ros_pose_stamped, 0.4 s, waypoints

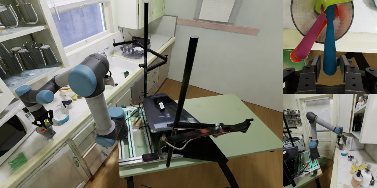R 455 -36 154, -10 9 -99, -60 -80 -1, 29. Camera -62 674 954, -13 -75 -65, -99 17 0
pose: {position: {x: 0.4548, y: -0.0361, z: 0.1535}, orientation: {x: -0.946, y: 0.316, z: 0.064, w: 0.027}}
gripper: {position: 0.0287}

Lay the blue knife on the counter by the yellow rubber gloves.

pose: {position: {x: 0.4541, y: -0.0357, z: 0.1505}, orientation: {x: -0.947, y: 0.313, z: 0.069, w: 0.027}}
gripper: {position: 0.0000}
